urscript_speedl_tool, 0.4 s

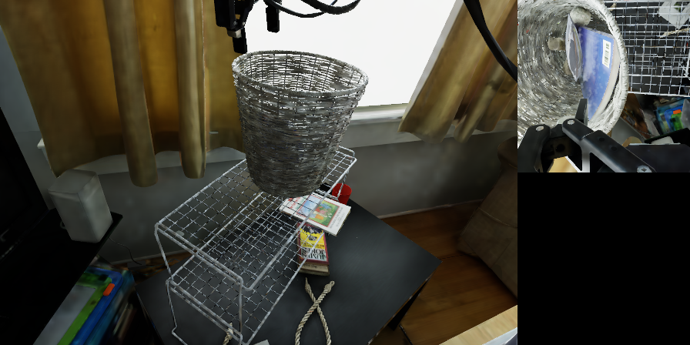R 5 121 513, 12 98 14, -56 19 -81, 87. Camera 858, 3 60 80, 100 -5 0

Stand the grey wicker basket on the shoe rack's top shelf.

halt
